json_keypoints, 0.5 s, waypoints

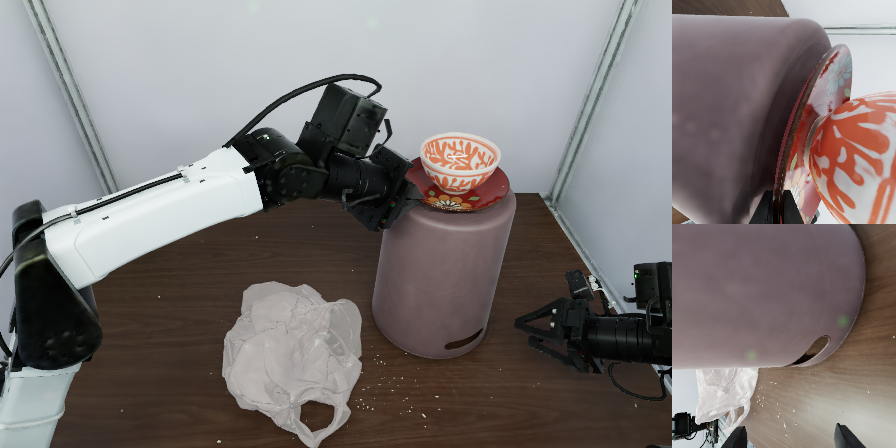R 228 -298 115, 49 70 -53, -2 -60 -80, 54. L 326 -113 304, 46 -73 -51, 28 -42 86, 4. Camera -174 1 661, 78 0 -63, 0 -100 -1
{"right": {"points": [169.5, -381.8, 178.7, 228.4, -276.2, 144.9, 227.1, -320.3, 85.6]}, "left": {"points": [271.1, -25.0, 365.0, 329.7, -117.7, 314.8, 323.0, -107.5, 293.9]}}

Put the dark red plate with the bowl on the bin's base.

{"right": {"points": [169.6, -381.8, 178.8, 228.4, -275.9, 145.4, 227.2, -320.5, 85.5]}, "left": {"points": [270.9, -26.9, 363.0, 331.3, -122.4, 318.4, 320.8, -106.3, 285.7]}}
